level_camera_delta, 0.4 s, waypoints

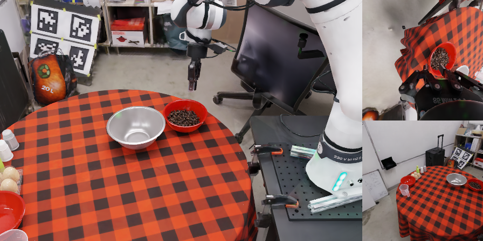R 41 789 1116, -11 90 -42, -24 -43 -87, 41. Camera 889, 0 65 76, 100 0 0

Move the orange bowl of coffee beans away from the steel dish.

R494552482502501499461
